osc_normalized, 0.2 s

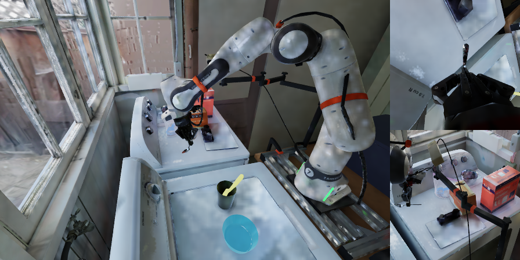R 462 -346 112, -24 16 -96, -71 64 29, 6. Camera 619 348 665, -21 -81 -55, -97 25 0

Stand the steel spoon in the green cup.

[-0.046, 0.162, 0.073, -0.050, 0.135, -0.100, 1.00]
